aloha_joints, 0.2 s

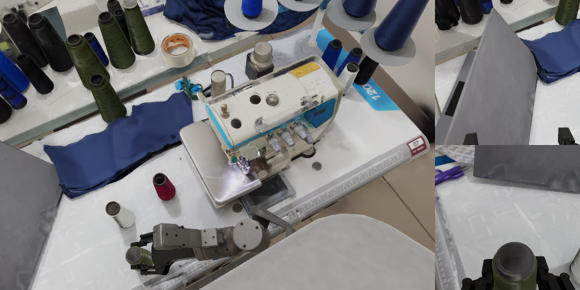R joints -13 7 -36 -101 -13 14 32, 281 160 105, 34 88 -34, 93 -36 0, 38. L joints 25 43 -56 -119 -14 59 -70, 354 438 310, 73 -31 -61, -38 -93 2, 72. Camera 123 49 882, 36 -18 -91, -45 -89 0
[0.437, 0.753, -0.983, -2.079, -0.249, 1.037, -1.230, 1.00, -0.227, 0.118, -0.631, -1.765, -0.228, 0.249, 0.552, 0.52]

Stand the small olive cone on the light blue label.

[0.437, 0.753, -0.983, -2.079, -0.249, 1.037, -1.230, 1.00, -0.227, 0.118, -0.631, -1.766, -0.229, 0.249, 0.552, 0.28]
